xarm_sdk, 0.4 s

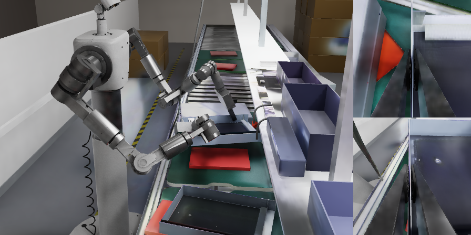R 393 -8 145, -23 81 -54, 96 27 0, 3. L 613 258 135, 41 11 -91, 27 -96 0, 3. Camera 518 -1776 872, -10 93 -34, 99 10 0
right.set_servo_cartesian([393.3, -7.8, 144.9, -179.5, -57.4, 105.2])
right.set_gripper_position(27)
left.set_servo_cartesian([612.8, 258.3, 135.1, 179.8, -24.9, 15.7])
left.set_gripper_position(27)

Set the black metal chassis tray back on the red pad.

right.set_servo_cartesian([387.5, -17.2, 129.3, -179.4, -57.5, 102.3])
right.set_gripper_position(0)
left.set_servo_cartesian([619.9, 238.8, 120.0, 180.3, -24.9, 12.6])
left.set_gripper_position(0)
